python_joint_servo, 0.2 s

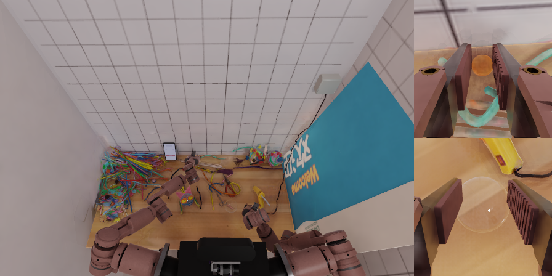R joints -80 116 51 -119 -49 122 56, 295 -203 92, 45 -27 -85, -52 -85 -1, 37. L joints -136 -111 118 -30 22 46 -60, 681 153 20, 65 -5 -76, -7 -100 1, 17. Camera -102 39 1364, 57 2 -82, 1 -100 -2
right.servo_j([-1.396, 2.021, 0.895, -2.078, -0.855, 2.133, 0.969])
right.gripper.move(0.037)
left.servo_j([-2.378, -1.941, 2.066, -0.530, 0.391, 0.802, -1.051])
left.gripper.move(0.017)

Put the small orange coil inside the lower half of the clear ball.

right.gripper.move(0.039)
left.gripper.move(0.013)
